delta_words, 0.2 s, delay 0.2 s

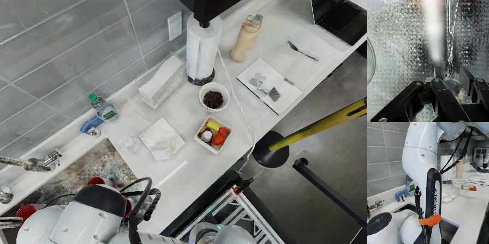R -425 1002 -203, 0 100 0, 54 0 -84, 31. Camera 849, 0 94 33, 100 0 0

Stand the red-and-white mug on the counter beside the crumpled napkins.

R right 4 up 54 near 4 cw 4 close 1
